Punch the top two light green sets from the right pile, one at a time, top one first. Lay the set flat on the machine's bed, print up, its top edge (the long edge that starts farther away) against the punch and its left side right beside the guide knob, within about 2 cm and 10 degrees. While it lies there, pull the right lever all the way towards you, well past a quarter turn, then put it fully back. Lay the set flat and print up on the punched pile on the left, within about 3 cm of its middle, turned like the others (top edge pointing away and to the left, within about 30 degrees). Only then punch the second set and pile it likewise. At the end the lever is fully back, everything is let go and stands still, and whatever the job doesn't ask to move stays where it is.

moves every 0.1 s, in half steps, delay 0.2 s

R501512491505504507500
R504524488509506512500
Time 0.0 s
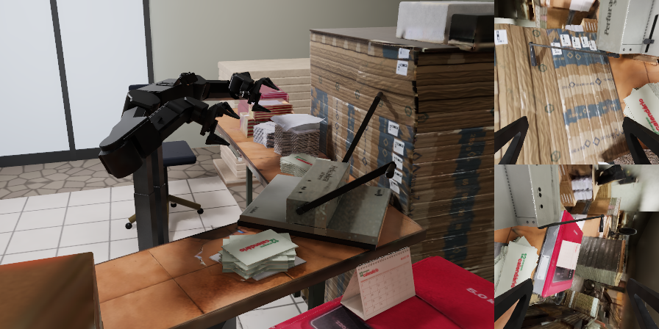C520 R489610637588536470534407487099e402605588 L529608748587534464467594511099e496605843

R509540471514510520500
R511558462520514527500
R512562451521520528500
R509566450520520531500e494482500
R511562449520518531500e497478499
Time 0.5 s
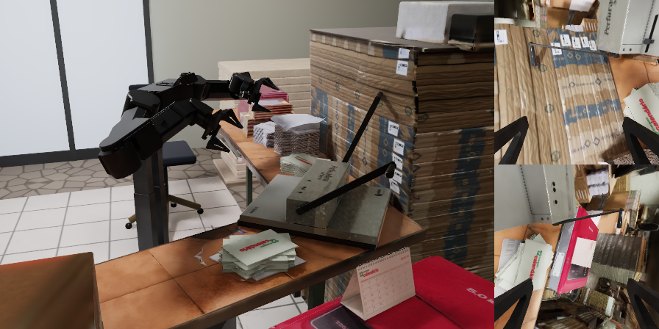C520 R491619632579554470547416472099e402605588 L529608748587534464467594511099e496605843

R510554445517520530500
R514550446518520525500
R512558453519518529500
R513558455521518528500e519488499
R516562458521518528500e525486499
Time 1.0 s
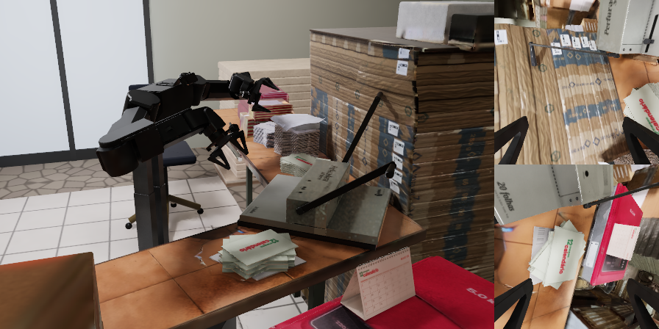C520 R492634621557577472561437451099e403603588 L529608748587534464467594511099e496605843

R518554455517518530500
R521552458519518527500
R525556463520516527500
R520558463521516528500e546492502
R520560461519518529500e551486505
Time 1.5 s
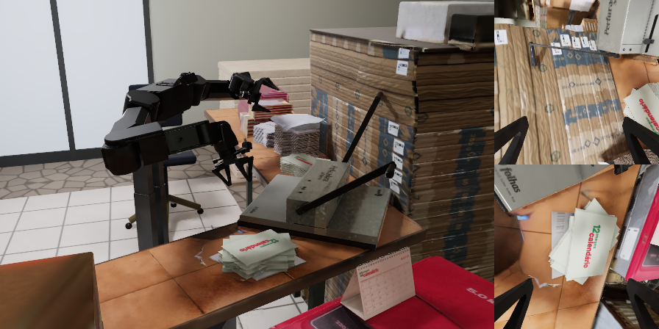C520 R494648611531593482565465433099e408602588 L529608748587534464467594511099e496605843

R521552458517516528500
R523552464518516525500
R521554469518516525500
R515536482510510516500e546484509
R511538490503506509500e537480508
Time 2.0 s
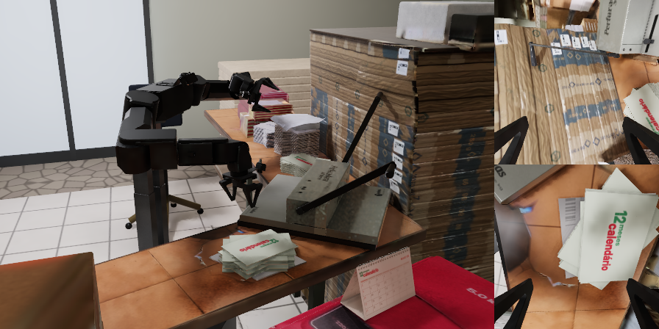C520 R497662602507600497561494421099e417602589 L529608748587534464467594511099e496605843

R507528491501502508500
R513528495504504505500
R512530504
R507528508e524490506
R503528509e524486506
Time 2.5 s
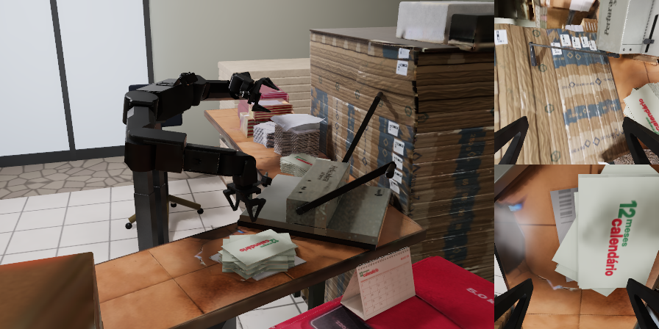C520 R497669598502600500557499418099e423600590 L529608748587534464467594511099e496605843

R507514506
R515506507
R514510508
R511516507
R509512507e519490506
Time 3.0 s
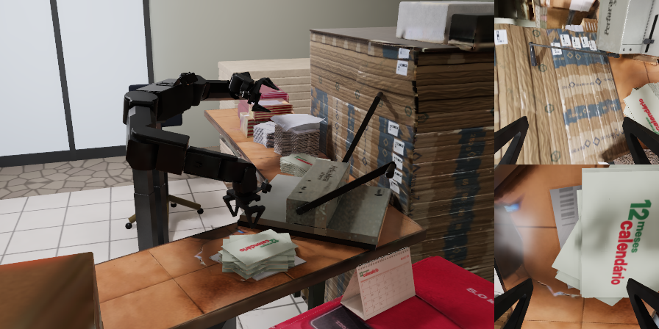C520 R497674599501600501557500418099e425600590 L529608748587534464467594511099e496605843

R505510509e519490506
R507500506
R516492509
R514492510
R514494510
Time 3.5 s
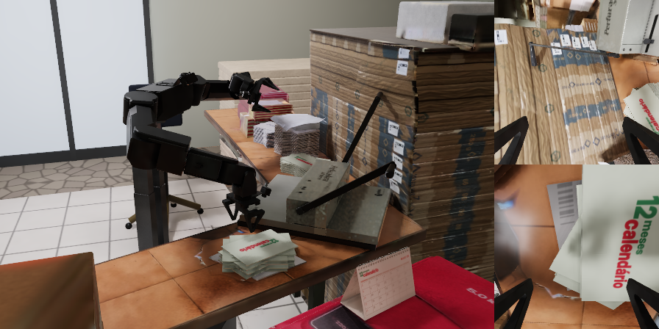C520 R496677598499600500558501418099e426599590 L529608748587534464467594511099e496605843

R512494508
R506498504
hold
hold
hold
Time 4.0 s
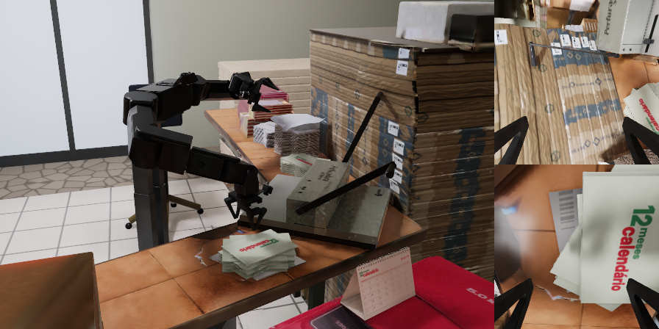C520 R498676599500600500558500419099e427599591 L529608748587534464467594511099e496605843

R504516499500500500460
R505532496500500500460
R500540496499500503460
R490536497500500504466
R490532497500500504482
R494528496499500503495
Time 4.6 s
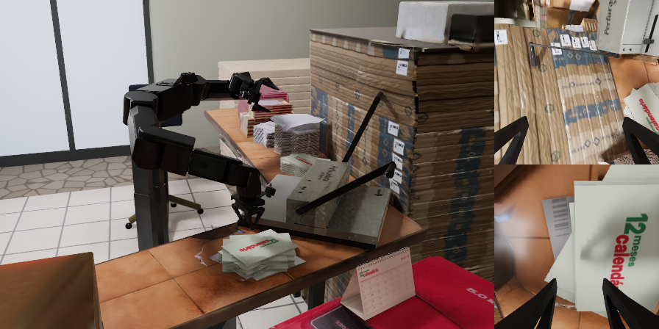C520 R500680599502600501558499418035e429600591 L529608748587534464467594511099e496605843

R493530498
R491532499
R491530499
R491530499
R491528499
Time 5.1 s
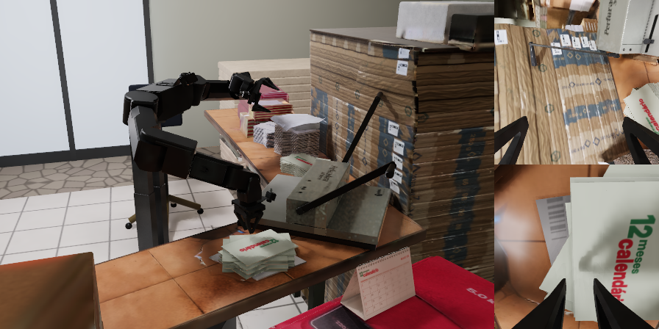C520 R501683598502600500557499418029e430602592 L529608748587534464467594511099e496605843

R491522499
R491518499
R492514501
R490514502
R490514502
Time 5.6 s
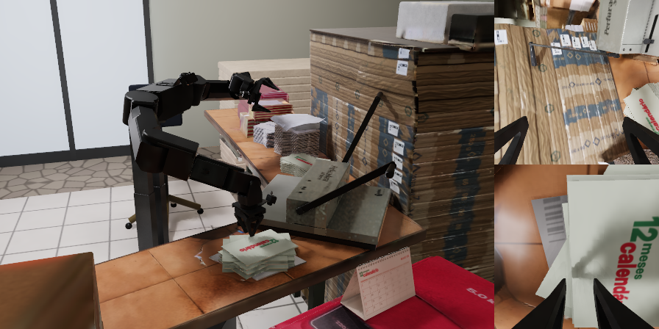C520 R501685598502600500557499418029e431603592 L529608748587534464467594511099e496605843

R490514502
R492512501
R494506502
hold
hold
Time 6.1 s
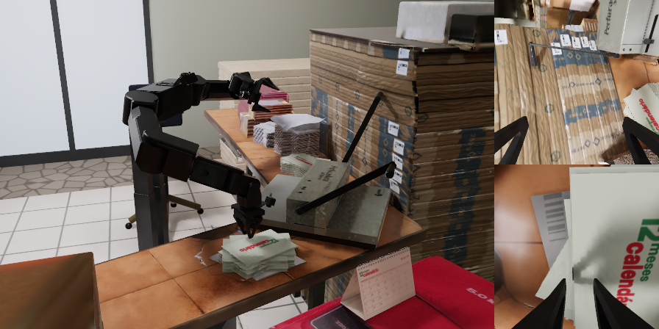C520 R500686598501600500558500418029e431603592 L529608748587534464467594511099e496605843

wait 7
R499500498501500502471
R499500498500500500471
R502500499500500500486
R500500500500500500492
R502500499500500500492
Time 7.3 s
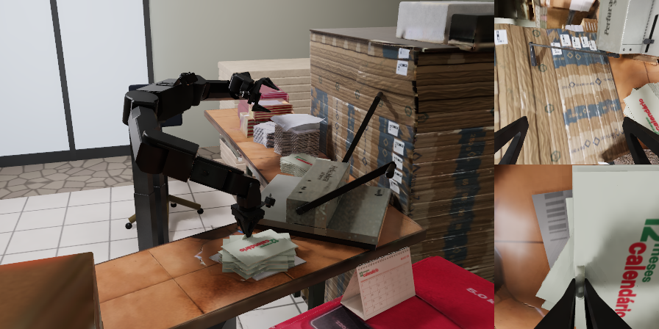C520 R500687598500600500558500419009e431603592 L529608748587534464467594511099e496605843

R500500500500500500492
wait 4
R502478499
R503456497
R511438490
R520426484
R521434475
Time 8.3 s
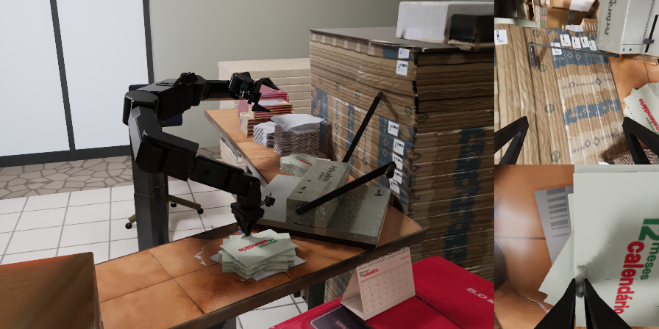C520 R500683598498600500558501419009e431602592 L529608748587534464467594511099e496605843

R522442468
R519460470499504496492
R515474482500504496492
R511484496
R513486500
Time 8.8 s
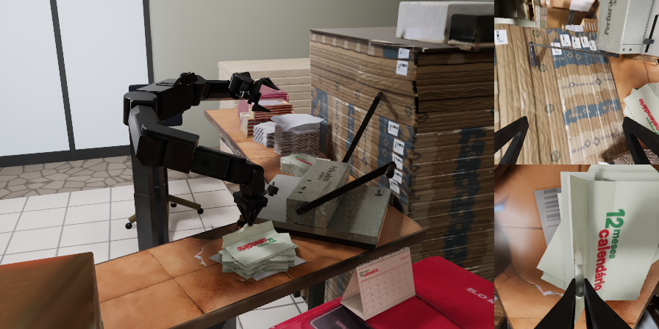C520 R501674594498600500558501419009e431598592 L529608748587534464467594511099e496605843

R513486500
R512486498
R511486500
R506490500
R504494500
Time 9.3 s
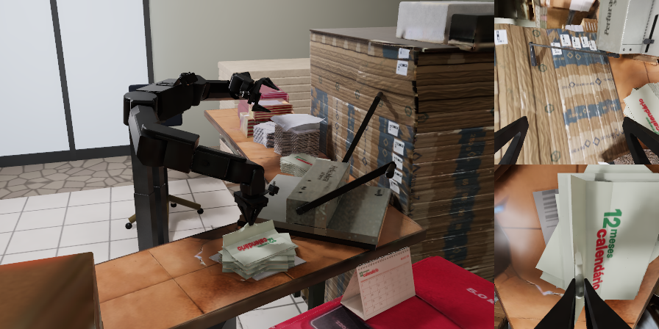C520 R502673593499600500558501419008e431598592 L529608748587534464467594511099e496605843

R503498501
hold
hold
hold
hold
